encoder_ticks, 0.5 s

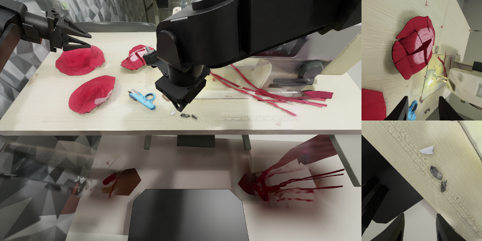R joints -95 10 104 -114 -108 -52 67, 440 24 104, 0 0 -100, 77 -64 0, 31. L joints 56 -47 -39 60 116 18 -77, 681 334 125, 29 -80 -53, 18 -50 85, 30. Torso joints 120. Base. Camera 219 27 399, 50 1 -86, 0 -100 -1
963,2158,3228,746,823,1458,2815,31,2682,1518,1608,2729,3369,2249,1174,30,120,0,0,2048

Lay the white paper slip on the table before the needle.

done
